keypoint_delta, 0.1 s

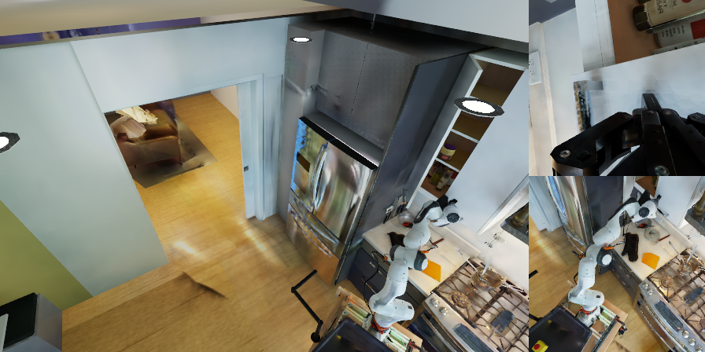R 1394 1427 1348, 51 40 77, 50 -86 12, 0. Camera 2027, 0 65 76, 100 0 0

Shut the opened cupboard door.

R489493499492505503496497505
